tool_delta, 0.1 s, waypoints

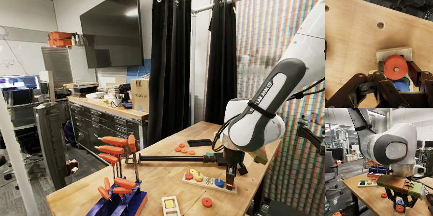R 257 451 537, -1 100 0, -47 0 -88, 36. Camera 475, -1 24 97, 100 3 0

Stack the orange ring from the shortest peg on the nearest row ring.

R504501500499500501464
